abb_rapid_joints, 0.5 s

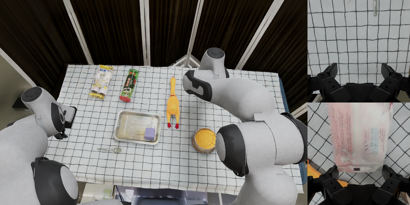R joints 10 23 -4 -114 2 138 11, 613 -189 122, 3 0 -100, -78 -62 -2, 82. L joints 12 -7 18 -149 3 142 77, 376 464 150, 0 0 -100, -100 8 0, 85. Camera 50 30 1077, 46 2 -89, 4 -100 -1
T_ROB_R: MoveAbsJ [9.7,22.6,-4.2,-114.0,2.3,138.1,10.9], vmax, fine, tool0;
T_ROB_R: g_MoveTo 81.7;
T_ROB_L: MoveAbsJ [11.6,-6.6,18.2,-149.0,3.1,142.5,77.1], vmax, fine, tool0;
T_ROB_L: g_MoveTo 84.9;

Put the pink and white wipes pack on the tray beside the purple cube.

T_ROB_R: MoveAbsJ [15.6,18.7,-3.4,-119.3,1.9,140.1,25.2], vmax, fine, tool0;
T_ROB_R: g_MoveTo 70.0;
T_ROB_L: g_MoveTo 84.8;
